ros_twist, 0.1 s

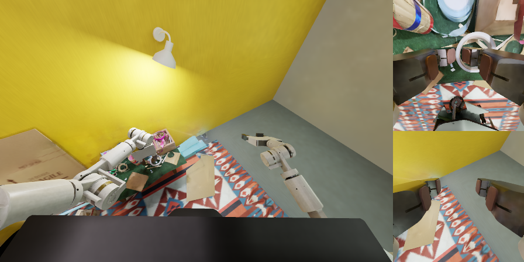R 713 -425 265, 72 -1 -69, -3 -100 -2, 101. L 586 379 45, 8 4 -100, 47 -88 0, 21. Base. Camera 64 2 1090, 64 0 -77, 1 -100 1

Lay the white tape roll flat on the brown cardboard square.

right_twist: {linear: {x: 0.000, y: 0.000, z: 0.000}, angular: {x: 0.00, y: 0.00, z: 0.00}}
right_gripper: {position: 0.101}
left_twist: {linear: {x: 0.002, y: 0.001, z: 0.013}, angular: {x: 0.00, y: 0.00, z: 0.00}}
left_gripper: {position: 0.020}
cmd_vel: {linear: {x: 0.000, y: 0.000}, angular: {z: 0.00}}
